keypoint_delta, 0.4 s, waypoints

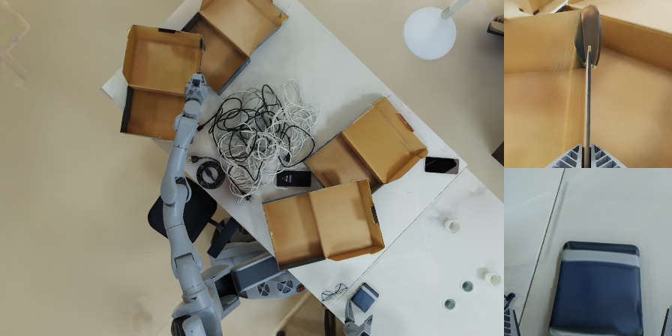R 488 1966 -657, 34 81 48, 81 0 -59, 119. L -279 1901 459, -1 73 68, 98 13 -12, 3. Base. Camera 2033, -2 100 1, 100 2 0

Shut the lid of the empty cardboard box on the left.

R501504505498501498498502499 L503494498498494506507496504 B500500500
